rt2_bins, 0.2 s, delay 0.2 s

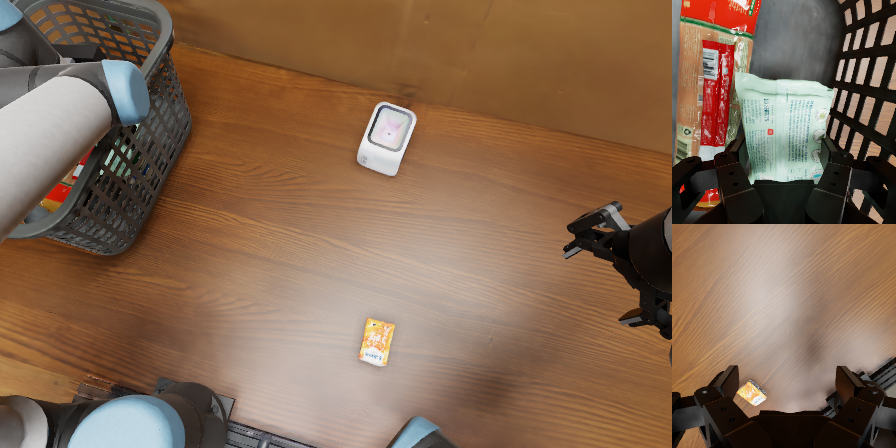R 325 -246 325, -3 1 -100, -67 -74 1, 85. L 431 525 136, 0 -9 -100, 14 -99 9, 60. Camera 141 24 820, 33 9 -94, 26 -97 0

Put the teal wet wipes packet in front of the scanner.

0 128 128 128 128 128 128 0 128 132 170 128 128 128 194
